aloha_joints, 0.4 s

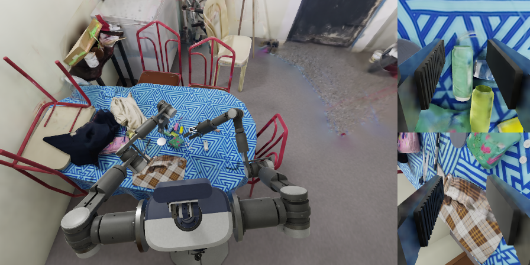R joints -57 92 86 -80 52 101 21, 524 -8 147, -1 76 -64, 0 -64 -76, 39. L joints -147 -108 143 -36 -26 88 -98, 650 155 36, 8 11 -99, 81 -59 0, 37. Camera -100 -40 1322, 48 -3 -88, -9 -100 -2
[-2.557, -1.877, 2.490, -0.622, -0.460, 1.531, -1.704, 0.50, -1.001, 1.606, 1.494, -1.392, 0.900, 1.760, 0.362, 0.52]

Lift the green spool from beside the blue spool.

[-2.554, -1.890, 2.492, -0.570, -0.457, 1.497, -1.693, 0.36, -1.001, 1.606, 1.494, -1.392, 0.900, 1.760, 0.362, 0.51]
